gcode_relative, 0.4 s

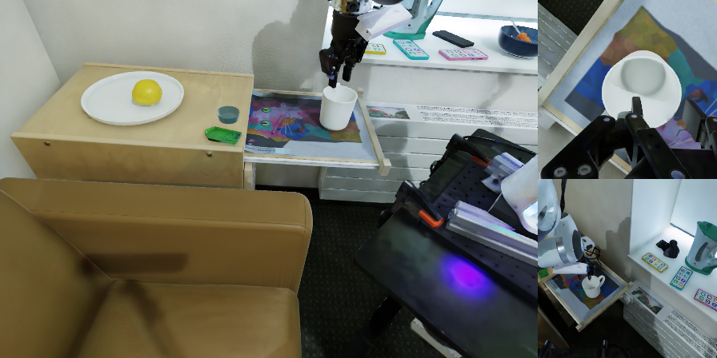R 479 -13 116, -3 -9 -100, 13 99 -9, 45. Camera 99 624 490, 47 -51 -72, -69 -72 6

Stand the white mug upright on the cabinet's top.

G91 G1 X8.0 Y15.1 Z-26.6 A0.0 B0.0 C-0.1 S45.5
